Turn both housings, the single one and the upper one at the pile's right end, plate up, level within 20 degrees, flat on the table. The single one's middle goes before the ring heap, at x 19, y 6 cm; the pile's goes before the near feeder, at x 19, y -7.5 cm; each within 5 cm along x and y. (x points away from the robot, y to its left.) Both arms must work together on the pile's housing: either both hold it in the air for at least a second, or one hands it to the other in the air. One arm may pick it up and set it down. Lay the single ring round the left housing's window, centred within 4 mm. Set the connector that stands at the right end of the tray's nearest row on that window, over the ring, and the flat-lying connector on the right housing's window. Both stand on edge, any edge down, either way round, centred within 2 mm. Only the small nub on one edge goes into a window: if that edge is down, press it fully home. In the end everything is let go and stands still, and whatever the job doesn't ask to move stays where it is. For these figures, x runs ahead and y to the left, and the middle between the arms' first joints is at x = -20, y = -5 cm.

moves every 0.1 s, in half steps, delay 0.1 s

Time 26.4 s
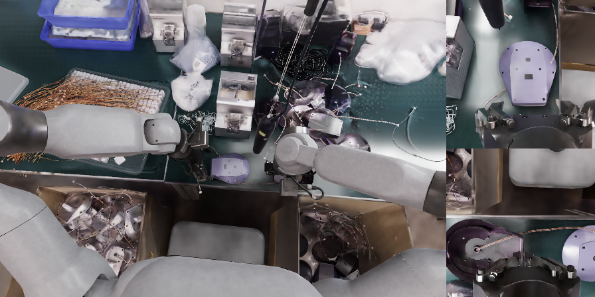C570 R541716306502599511400502506004e602590257 L489716313540592498502497400087e400584288

R464438482506492513496 L493468491478482482500
R474462487505494509496 L494484499487488487500
R466472488506488515496 L496486498486488485500
R450470483509480525496 L497480490478482480500
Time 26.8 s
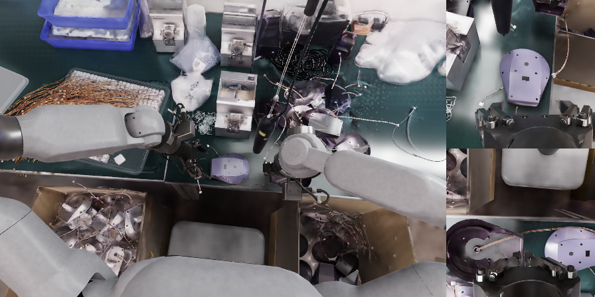C570 R536706303494599514400494501004e605588248 L488710311550586491510484402087e391586283

R441466480511478531496 L493480493473478479500
R439468477511478531496 L495480492475480479500
R439470479511478531496 L495480492475480477500
R439470479511478531496 L495480491473478477500
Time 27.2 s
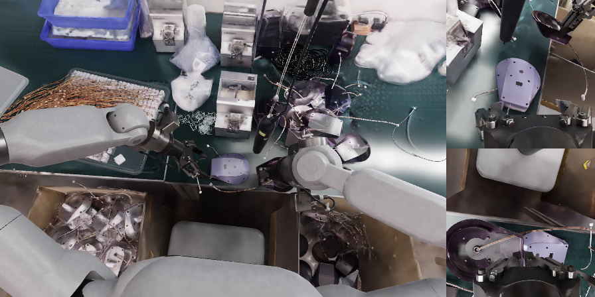C570 R524700300471594519405474484004e614597237 L488705309564575484519465408087e382591280

R441470478511478531496 L493480491473478479500
R441470476511476531496 L495480491473480479500
R443470476511478531496 L495480491473480477500
R443470478511478531496 L495480491473480477500
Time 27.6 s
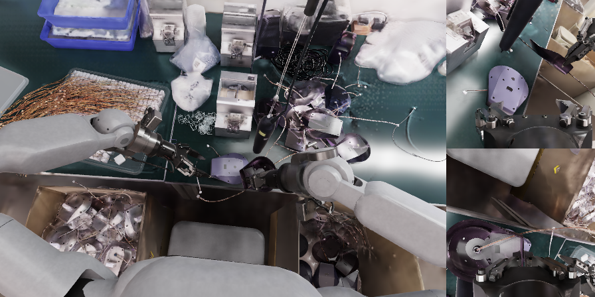C570 R512694296448583520417456465004e621608229 L487700307578560482524444421087e374598275

R450472481515478528496 L493480491473480479500
R458474487517482524496e508524477 L493480489473480479500
R469476495525484521496e509526471 L492480487473480479500e462544466
R478480502530486519496 L494480483473480477500e464544466
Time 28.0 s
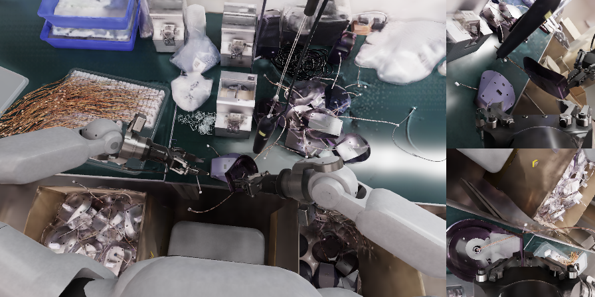C570 R502688293430569520433448447004e623616223 L486695306589543485524427437087e367605270

R482482504530488519496 L496476482473480477500
R482484502530488519496 L494480483471480477500
R484484504530488519496 L494478483471480477500
R484484504530486519496 L494480481471482477500
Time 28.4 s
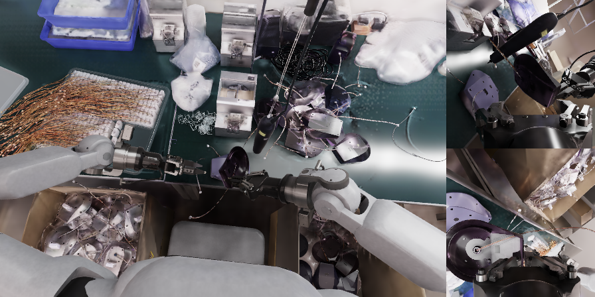C570 R498684294420553527446455429004e625622216 L485690303597524492519412456087e360613263

R487484506532488517496 L494478481473482477500
R489486507532490517496 L492480483473482479500
R487484506530488519496 L494478481471480477500
R489486507530488517496 L496478480471480477500
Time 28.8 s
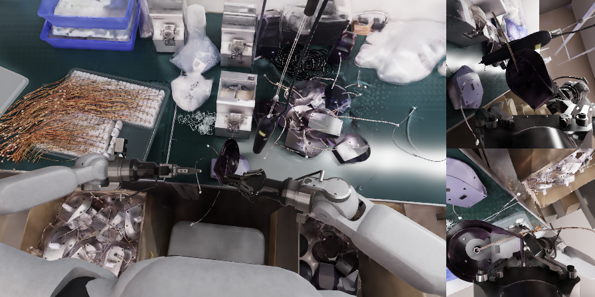C570 R495680295411534530459468414004e625625215 L483685301600508503508403475087e356619256

R489488507532488515496 L496478480471482477500
R487488506532486517496 L494476481473482477500
R487490506530486515496 L494478481473482479500
R491492509528488513496 L494478483473482479500
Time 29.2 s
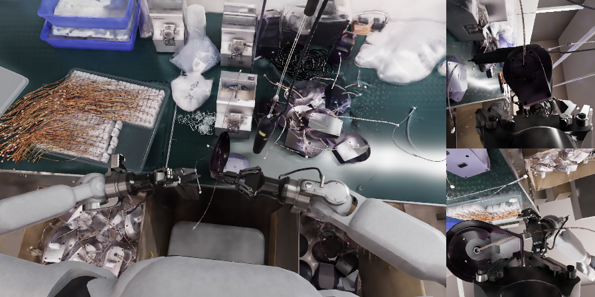C570 R491676296405516527471486405004e624623223 L482680298598493517494400495087e352624248

R493492507519492510496 L498484486482488484500
R497498506513496507496 L499490488489492489500
R498498504506498503496 L499494494493496495500
Re502510500 L502498496
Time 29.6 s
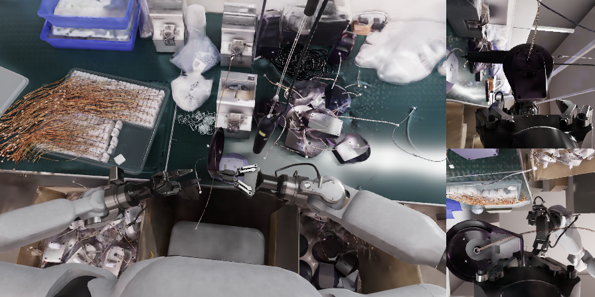C570 R490675297403506523477497403004e623622231 L481677296595486526484401505087e351627242

Re502510496
hold
hold
hold
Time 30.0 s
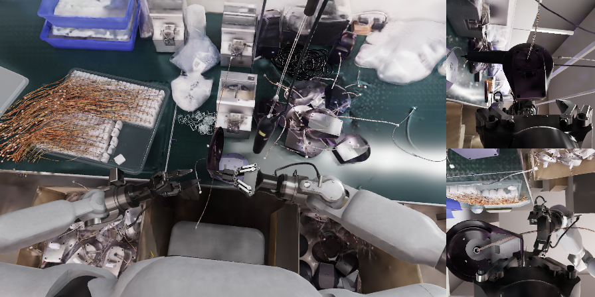C570 R490675297403506523477497403004e623623231 L481677296595486527483402506087e351627242

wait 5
L508498503
L517494504498500500500
L531490505496500502500e510486535
L535490508
L535490504498502500500
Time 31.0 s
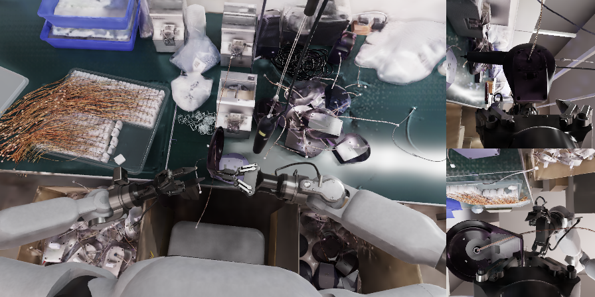C570 R490674297403506523477497403004e623623231 L485676298595487528484402508087e352625247

L520496500
L516496500e503500512
L517496504e506500513
L517496504
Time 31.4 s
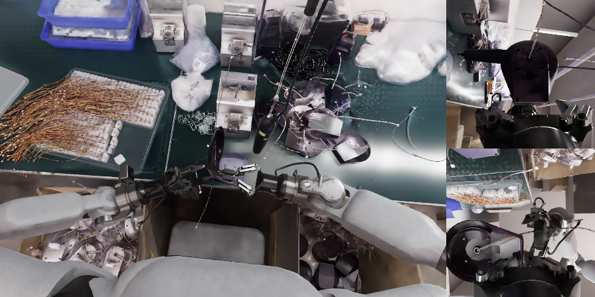C570 R490674297403506523477497403004e623623231 L490675298595487528484402509087e354624254

L514496502498500500500
L515496504
L512496501
L510498501
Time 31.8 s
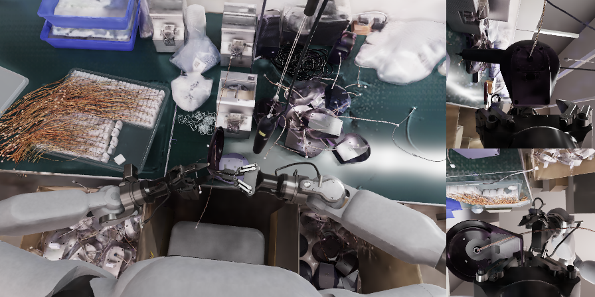C570 R490674297403506523477497403004e623623231 L492674299595488528484402510087e356623258

L510498503
L508498501502500500460
L502498500502500500460
L500498500500500500460e497504492
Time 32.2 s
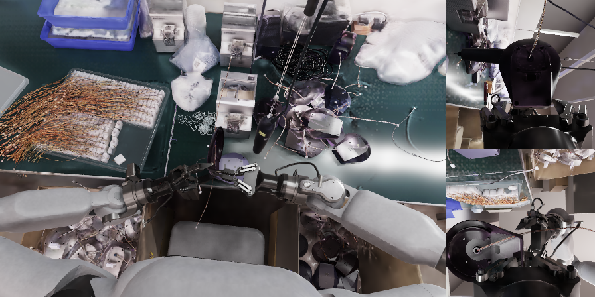C570 R490675297403506523477497403004e623623231 L494674300595488528484402509074e357623260

L500500500500500502460
L500500500500500500460
L500500500500500500460
hold
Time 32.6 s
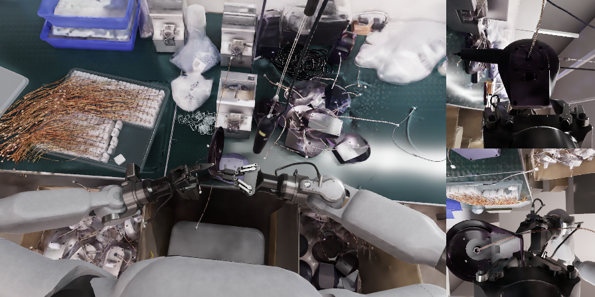C570 R490675297403506523477497403004e623623231 L494674300595488529484402509070e356624259

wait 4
R500500498500500500526
R500500498500500500526
R500500500500500500521
R500502502500500500506
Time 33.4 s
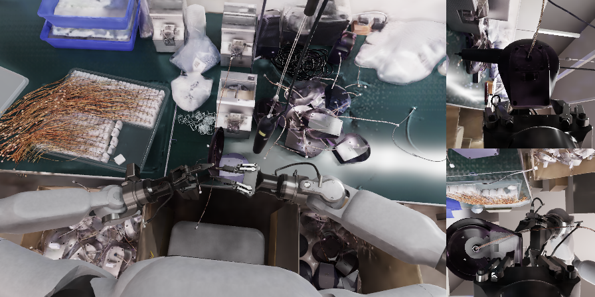C570 R490674297403506523477497403026e623623231 L494674300595488529485402510070e356624259

hold
hold
hold
R508500497 L494502499502502502490
R516500496 L486504498
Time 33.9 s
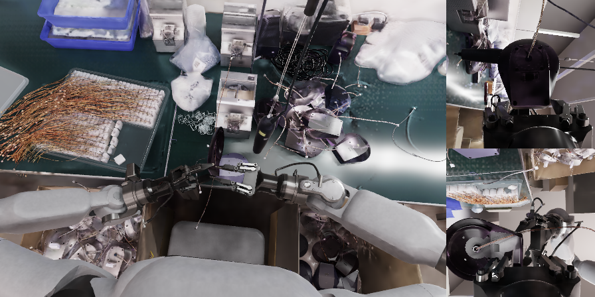C570 R490674297403506523477497403029e624623230 L494674299595488528485402509070e356624258

R536498494 L476512503511506509490
R549498490 L470518505518512514490
R557498490 L468520516522516518490
R561498487 L470524519527518521490
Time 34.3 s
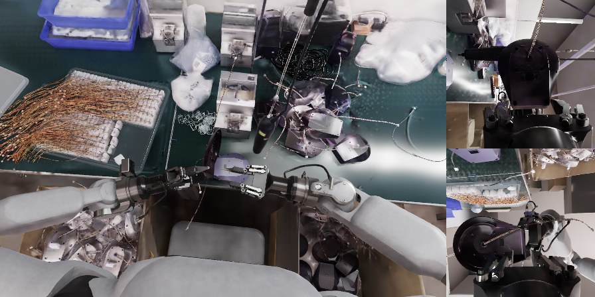C570 R498674295403506522478497403029e625626220 L490676298598492519492400501070e354623253

R563496487 L472524523529518523490
R563494487 L474522521528518521490
R563494485 L474520521528518521490
R563494487 L474522519528518521490
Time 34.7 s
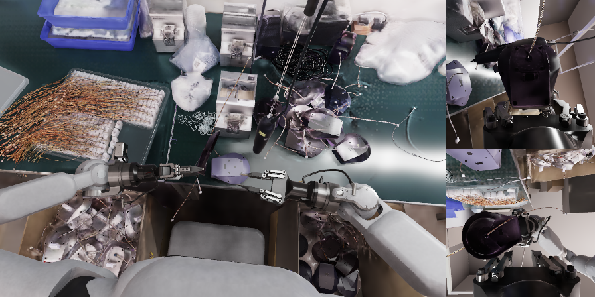C570 R510673291403506522478496403029e625632203 L484681300600505504506402482070e354621252

R563494487 L474520521528518521490
R563494487 L474520519527520521490
R559494487e487510457 L474518519528520521490
R555496490e490504467 L476520521528518521490
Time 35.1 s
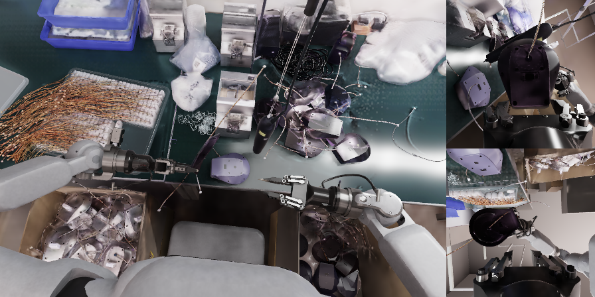C570 R522672287403506522478497403029e622638190 L479686303597521492516409461070e356617255

R539498492 L476520519527518521490
R528500495 L476520517527520521490e521460524
R512498497 L476518519528520521490e523454526
R506500501 L474522517529520523490
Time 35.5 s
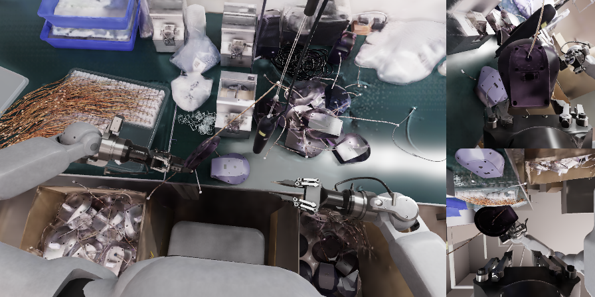C570 R529671285403506522477497403029e620639185 L474691305591538484522422441070e358611259

L472522517527520523490
L474520517527518521490
L474520517527518521490
L473520515527520521490e524460513
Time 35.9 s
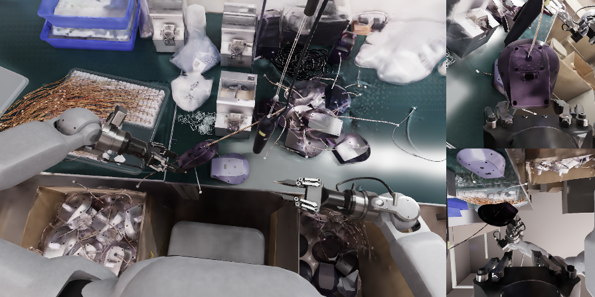C570 R530671286403506523477497403029e620639185 L469696308581556480524439424070e362604262

L473520515527520523490e526456513
L472522515527520523490
L475522513527520521490
L475522511527520521490
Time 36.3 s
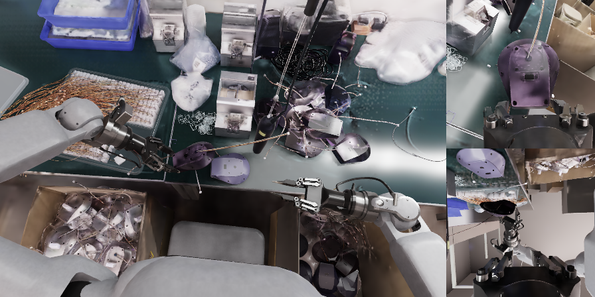C570 R530671286403506523477497403029e620639185 L463700311567572482519460411070e366597263

L475520511525520521490
L475520511525520521490
L475522511527520523490
L475522509527520521490
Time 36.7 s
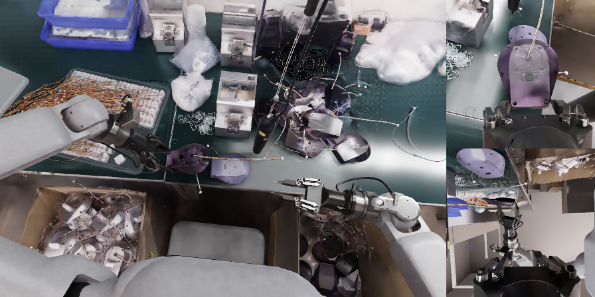C570 R530671286403506523477497403029e620639185 L457705314552585489511480403070e369593264

L479524506522518520490
L481530506520516518490
L488538503511510511490
L496540498504504504490
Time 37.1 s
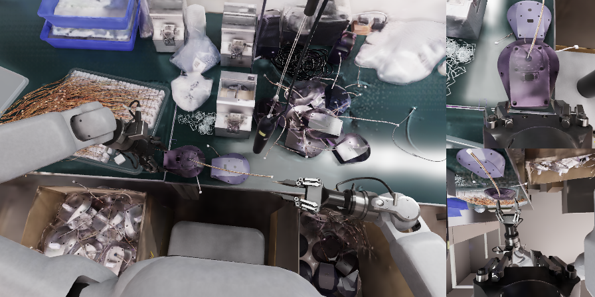C570 R530671286403506523477497403029e620639185 L453711316539592498500497400070e371589265

L496538496502502504490
L498524496
L500520496
L500520500
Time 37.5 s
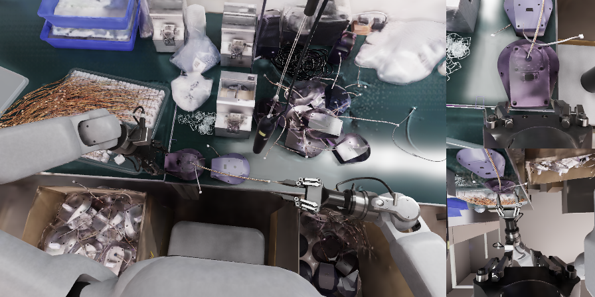C570 R530671286403506523477497403029e620639185 L452717316537593499499499400070e372590267

L500518500
L500514502
L500512502
L500510502
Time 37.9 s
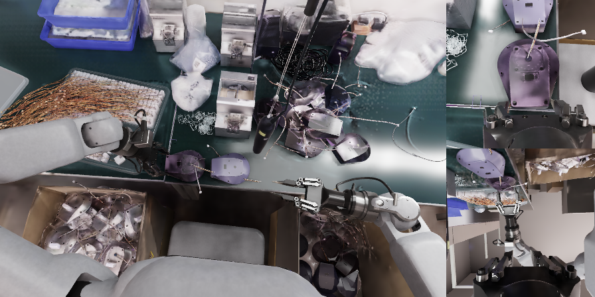C570 R530671286403506523477497403029e620639185 L452720316537593498499499400070e373591269

L500510502
L500510502
L500508502e496510502
L500504502e496508500
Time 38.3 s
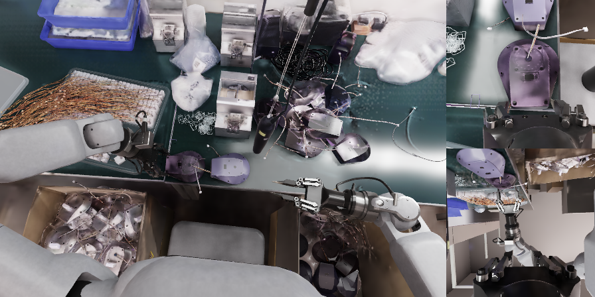C570 R530671286403506523477497403029e620639185 L452722316537593498498499400070e373592270

L500500502500500498519
L500500502500500500519
L500500502500500500516
L500500502500500500506
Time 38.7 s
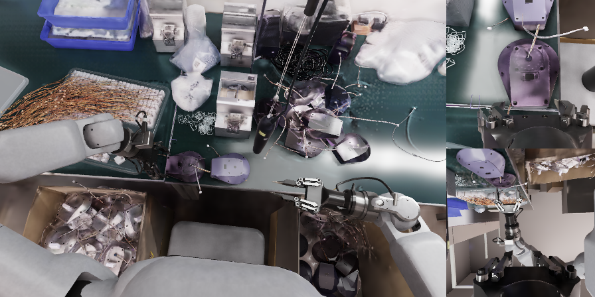C570 R530671286403506523477497403029e620639185 L452722316537593498498499400084e372593270

hold
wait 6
L496492500
L492482501
L487468509500500504500
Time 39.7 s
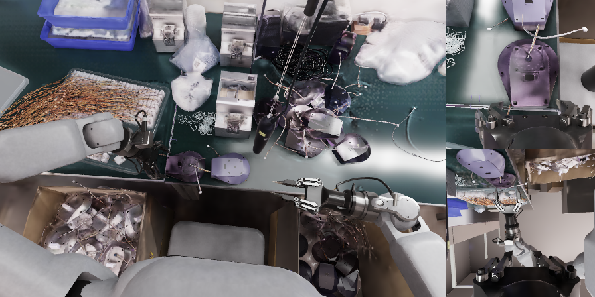C570 R530671286403506523477497403029e620639185 L452721316537593498498499400087e373592270

L484460516501500506500
L492468539504500514460
L498484559505500524460
L508496568503504528460
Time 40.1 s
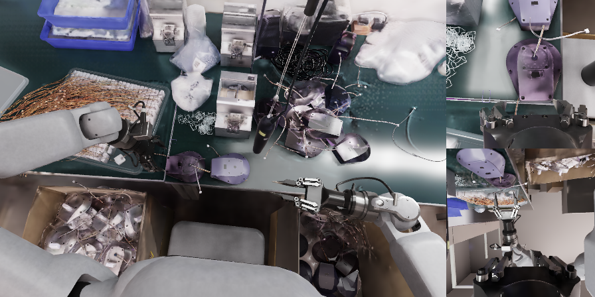C570 R530671286403506523477497403029e620639185 L449715321530595498498499400068e377588270

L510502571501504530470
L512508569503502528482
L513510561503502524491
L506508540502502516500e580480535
